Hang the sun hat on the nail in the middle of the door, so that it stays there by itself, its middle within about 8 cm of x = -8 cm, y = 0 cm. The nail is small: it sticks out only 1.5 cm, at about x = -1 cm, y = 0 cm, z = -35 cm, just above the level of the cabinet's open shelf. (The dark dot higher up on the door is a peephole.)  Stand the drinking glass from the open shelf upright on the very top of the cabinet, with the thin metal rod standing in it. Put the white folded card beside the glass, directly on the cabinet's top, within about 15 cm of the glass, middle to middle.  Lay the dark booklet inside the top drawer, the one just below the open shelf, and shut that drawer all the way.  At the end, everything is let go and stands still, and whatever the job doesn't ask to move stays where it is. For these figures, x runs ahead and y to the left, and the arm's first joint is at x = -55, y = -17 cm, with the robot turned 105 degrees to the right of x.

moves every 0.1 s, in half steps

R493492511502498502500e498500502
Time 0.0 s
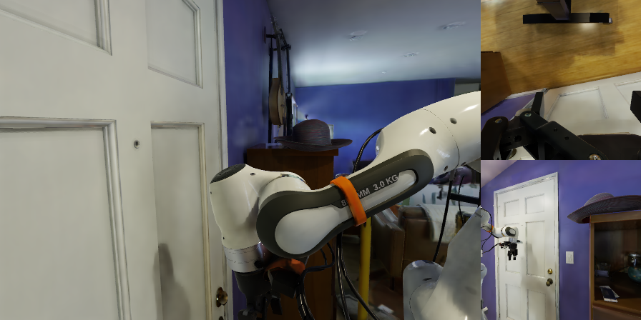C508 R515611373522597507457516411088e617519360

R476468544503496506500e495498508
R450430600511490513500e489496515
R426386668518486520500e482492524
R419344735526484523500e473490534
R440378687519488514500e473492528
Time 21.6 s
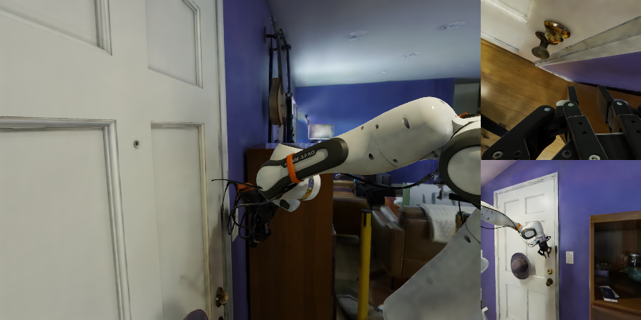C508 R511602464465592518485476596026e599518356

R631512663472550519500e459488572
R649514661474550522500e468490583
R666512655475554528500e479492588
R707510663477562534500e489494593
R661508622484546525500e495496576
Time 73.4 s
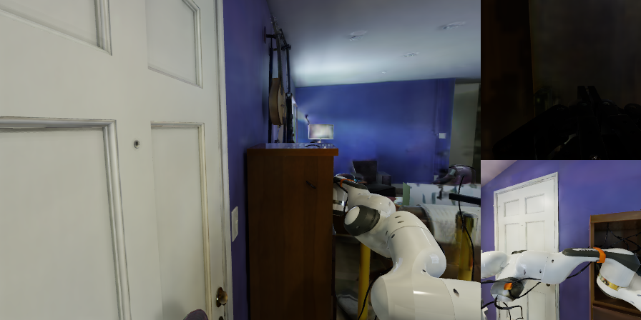C508 R542591578402482507506501600005e608592455

R530512477504494484495e520478496
R537504467502488484495e525474494
R540500462502486482495e525472494
R540498460500486484495e525474494
R546498462498488484495e529466493
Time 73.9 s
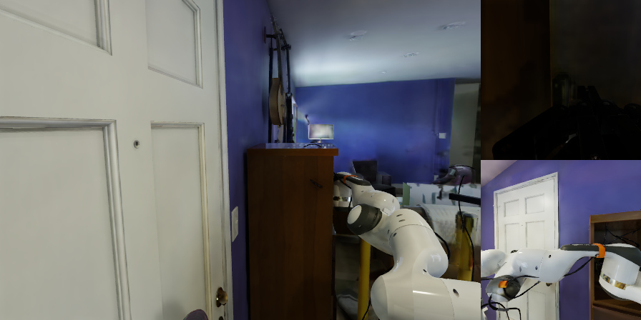C508 R546592573400492499499499600005e611591454

R550500463498490484495
R559500470498494484495
R567500474497498486495
R574502479497502488495
R576502481499504490495
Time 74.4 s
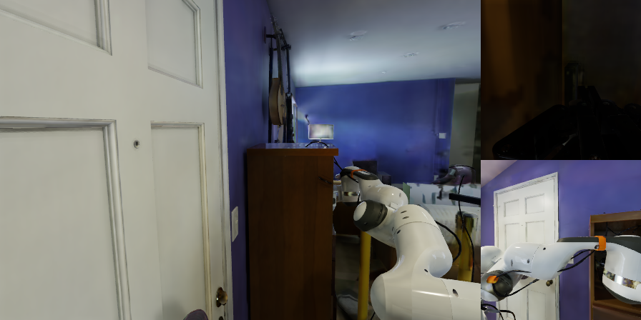C508 R558591568400502496496500600005e616586453

R574504481499504492495
R566504482499504492495
R548506483501504494495
R538506486503502494495
R530506485503502494495
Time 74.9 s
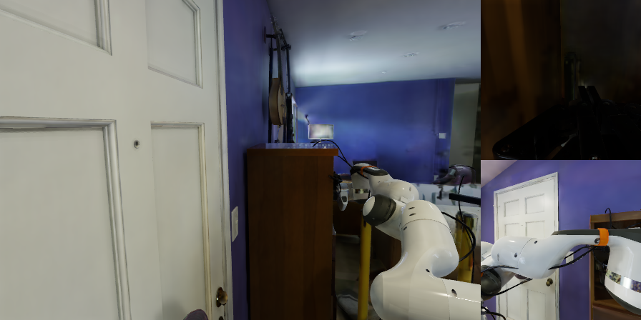C508 R570591567400506499499502600005e622581450

R527508487
R525506486
R517506488
R505510488
R495512489e509468489
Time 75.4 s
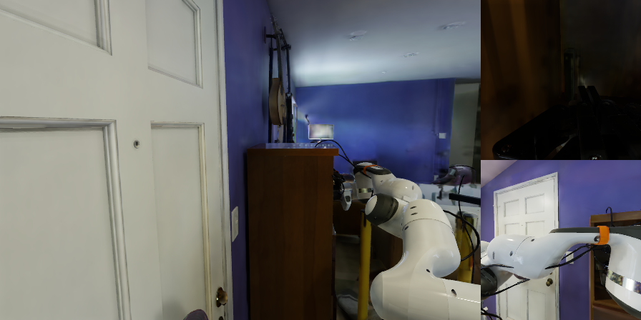C508 R573592567400507500500502600005e624580450

R489514491
R485514492
R487510493e505466488
R490506495e505468488
R494502497
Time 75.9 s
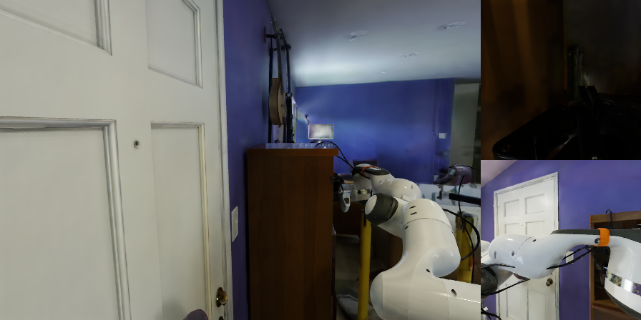C508 R571594566400508499499502600005e624579449

R496500498
Re507470489
R496500500
hold
Re507478491
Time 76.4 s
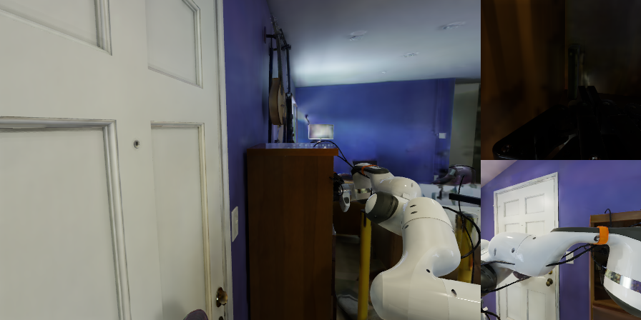C508 R571593565400509499499500600005e624577449

Re507482493
Re505486494
Re504490496
Re502492496
R500498502500502500540e502494498
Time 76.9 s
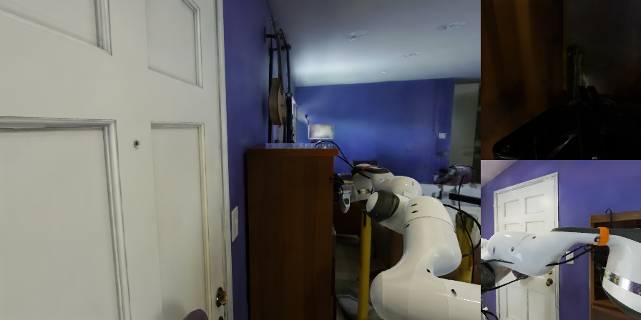C508 R571594566400508500500500600006e624576448

R500498502500502500540e502494498
R500498500500500500540
R500498498500500500540
R522502500500500500540
R544508498500500500540
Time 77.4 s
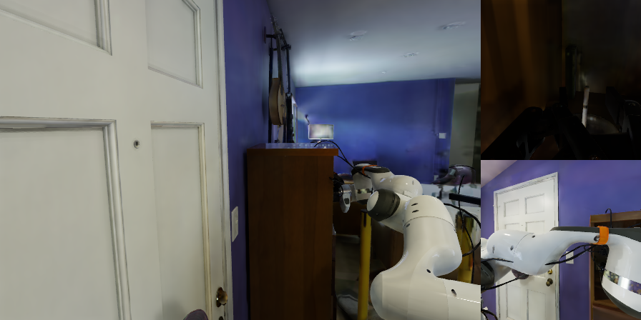C508 R572594566400508501501500600048e625575448

R558526500500502496540
R560538498501502492535
R553548497499500488525
R539550494499498488517
R523550492499496488508
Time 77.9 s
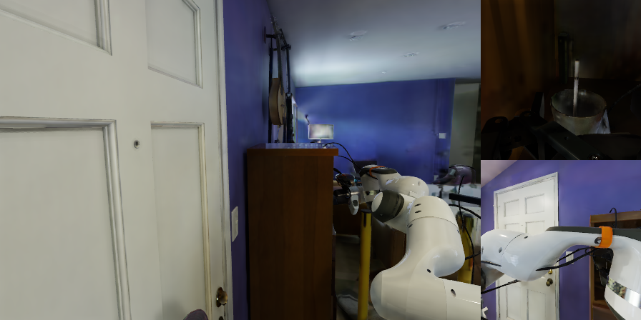C508 R582598567401511505505501600088e628576447

R513546493501496488500
R507544493501496488500
R505542494499498488500
R502540496499498486500
R502538498499500486500
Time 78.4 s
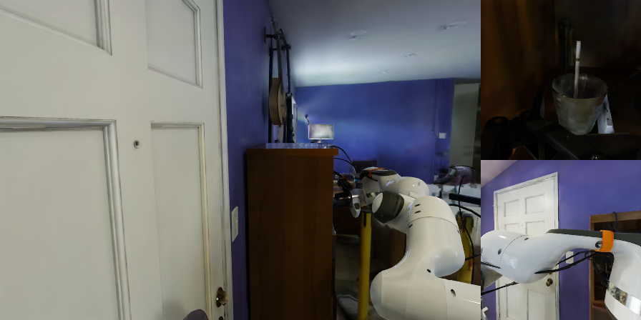C508 R583603566401515505506501600087e629576447

R502536498499500486500
R500530496499500486500
R500522496499498488500
R501518494499498490500
R500514496501498490500
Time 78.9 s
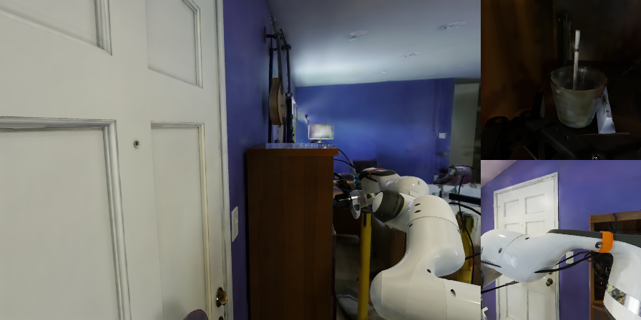C508 R584605567402517506507501600087e629575447

R500516496501498490500
R500514496501498490500
R498512496499498492500
R498508498
R496504500
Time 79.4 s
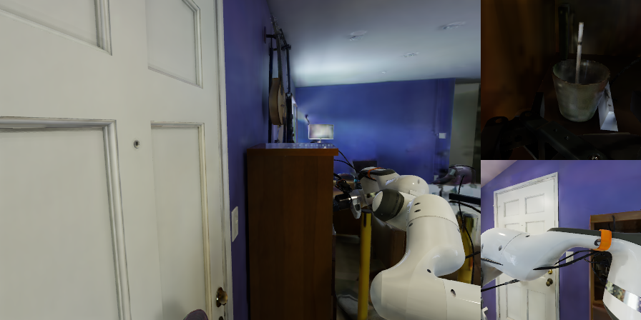C508 R584607566402521506506500600087e629574446

R496502502
hold
hold
hold
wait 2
R474508503500496502500
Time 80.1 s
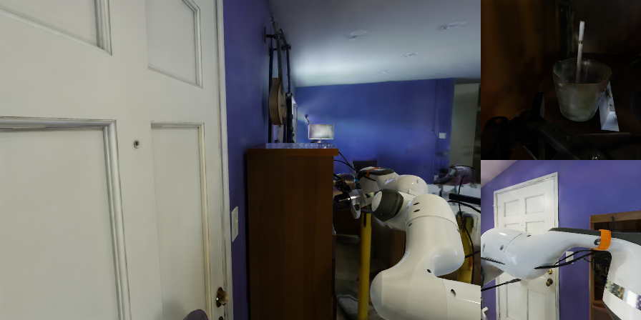C508 R583607566402521505505500600087e628574447

R447518505500490502500
R427524507500488502500
R419526508500488502500
R423524509500490504500
R435518510500492504500
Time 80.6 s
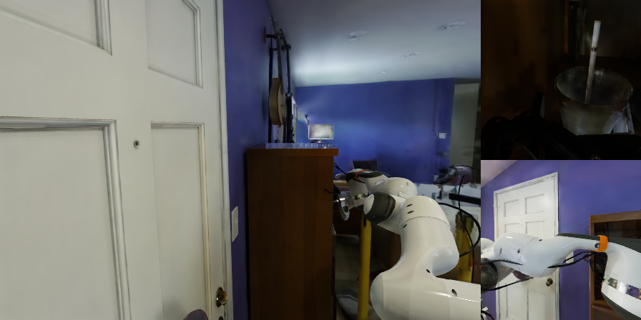C508 R571610565403522499499500600088e623577449

R459512510500496504500
R481506510
R497502510
R505500511
R507500511
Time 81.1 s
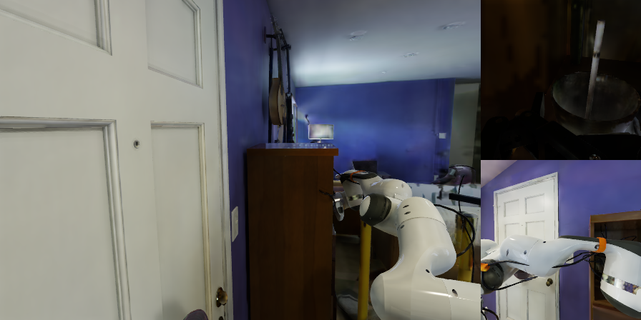C508 R565612565403522497497500600088e620579450

R505502509500500504460
R505502509500500504460
R501502506500500504460
R500500502500498504460
R504486498500498502460
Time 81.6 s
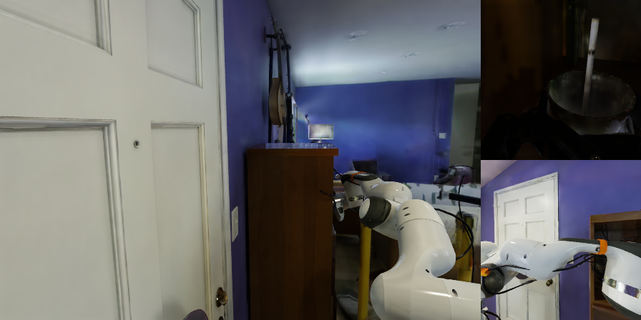C508 R565612567402521498498500600078e620581451

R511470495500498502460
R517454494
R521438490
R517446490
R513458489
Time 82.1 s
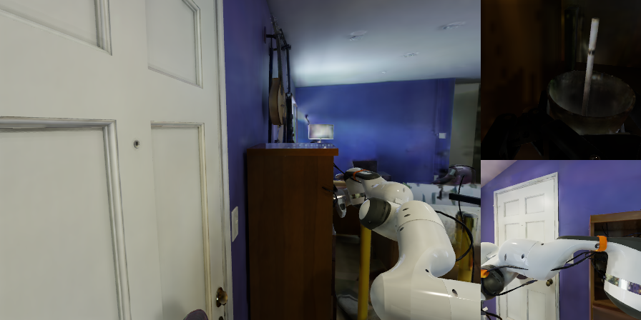C508 R568608568402521498498500600078e620582451

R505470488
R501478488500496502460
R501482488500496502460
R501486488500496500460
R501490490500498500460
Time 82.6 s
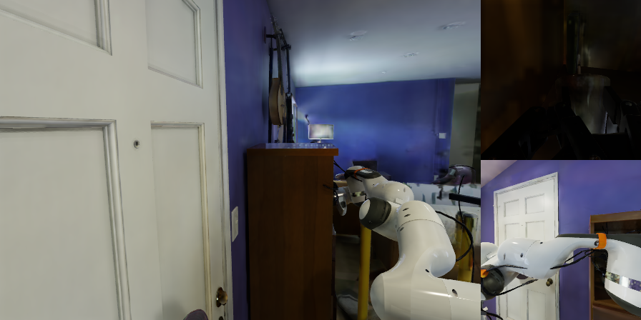C508 R568605567402521497497500600039e620582451

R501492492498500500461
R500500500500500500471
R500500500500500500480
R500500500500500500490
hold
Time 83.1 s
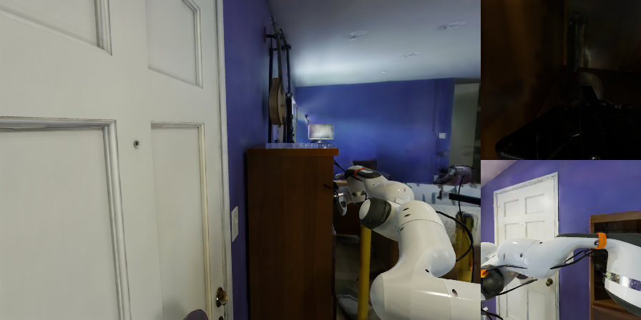C508 R568604567402520497497500600000e620582451

hold
hold
R520502500500504498540
R542504502501508494540
R558504502499512492540
R562506500499514492540
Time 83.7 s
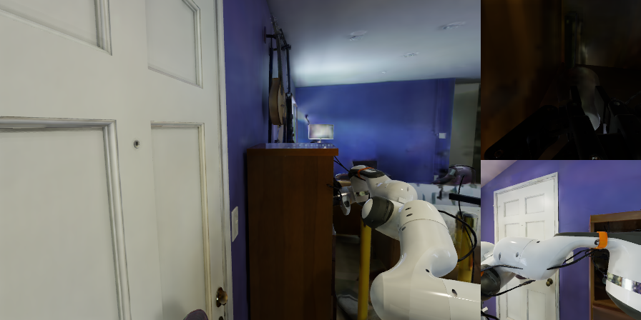C508 R574604567402521500500501600026e622581450

R554508499499514490540
R534510501501510490540
R522512500503510490540
R516514504503508492539
R516514504503508492530
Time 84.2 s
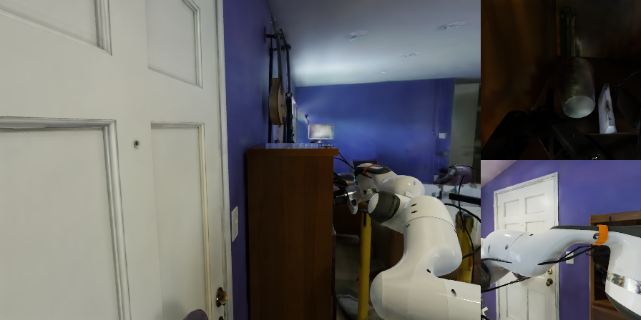C508 R581604567403524503504502600071e626576448

R520514504505508492521
R522512504505510492512
R522512504505510492500
R520510502505508492500
R512510501505506494500
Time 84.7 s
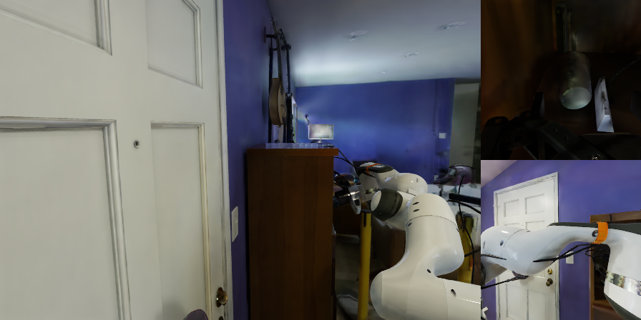C508 R585604567403525506507502600088e628574447

R506510503505506494500
R502510504504506496500
R502510504504504496500
R502510504504504496500
R502508504504504496500
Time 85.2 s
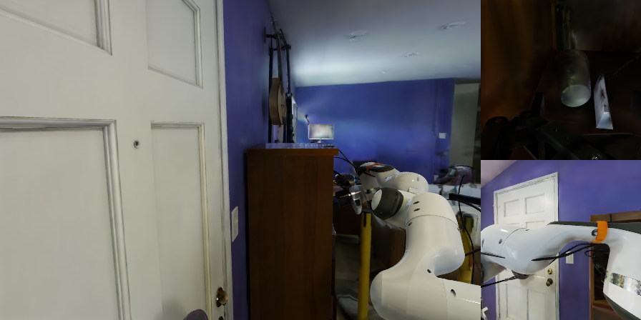C508 R585605567404526507508501600088e628572446

R500508504
R498504502
hold
hold
hold
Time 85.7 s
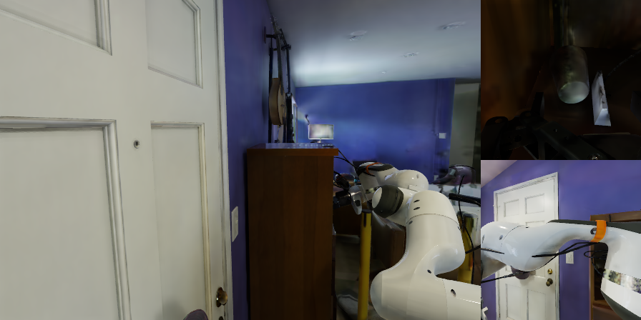C508 R585605567404528509509500600088e628570445

hold
hold
hold
hold
R494520516499504494460
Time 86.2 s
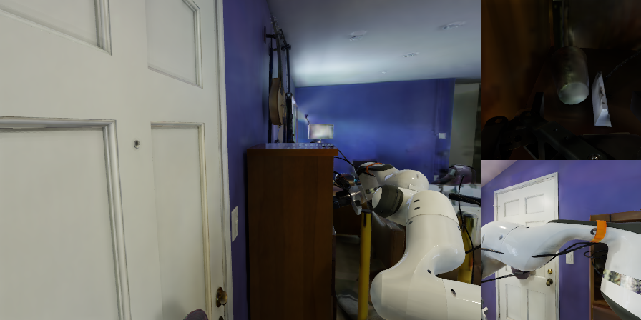C508 R585605567404527509509500600086e627570445

R491540529499508490460
R486560539497512486460
R482572544496512483466
R478572540496510483475
R476566536495508485485
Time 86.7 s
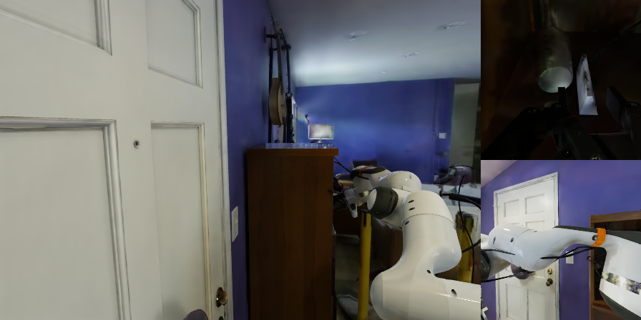C508 R583614574407534516517500599043e624571447

R473554528497506488494
R472544521497504490500
R470538515497500494500
R469534511497500494500
R467534509496498496500
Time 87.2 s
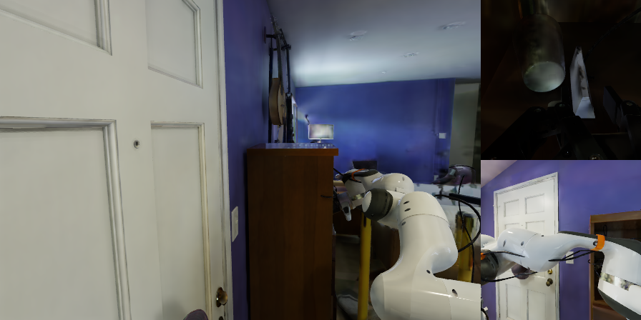C508 R577620577409537518519499598040e621573448

R467534509
R475528508
R485522507
R493516505
R499512506
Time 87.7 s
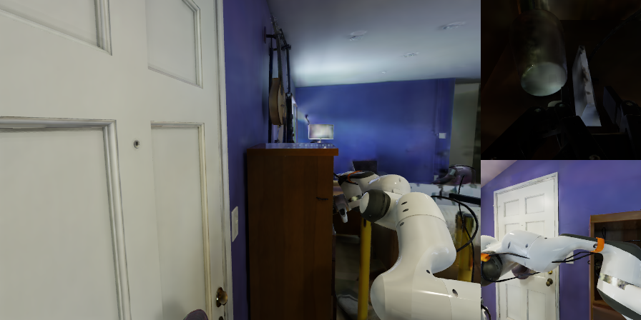C508 R573622577409537518519500598040e620574449

R499512506
R499512506
R499508506498500498460
R497504508498500498460
R495500506498500500464
